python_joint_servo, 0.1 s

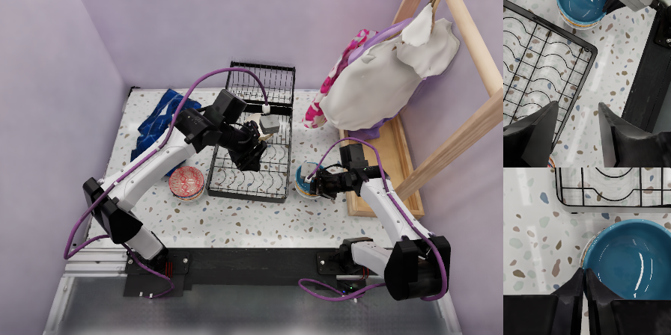R joints 7 63 41 -45 -41 -70, 210 -189 99, 20 68 -71, 98 -14 14, 5. L joints -44 91 96 -57 24 15, 230 -5 261, 12 -69 -71, -94 -31 15, 45. Camera -178 4 944, 49 0 -87, 0 -100 0
right.servo_j([0.119, 1.099, 0.709, -0.794, -0.710, -1.217])
right.gripper.move(0.005)
left.servo_j([-0.770, 1.582, 1.683, -0.997, 0.426, 0.265])
left.gripper.move(0.045)

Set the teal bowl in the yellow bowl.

right.servo_j([0.119, 1.107, 0.714, -0.807, -0.694, -1.214])
right.gripper.move(0.022)
left.servo_j([-0.770, 1.582, 1.683, -0.995, 0.426, 0.264])
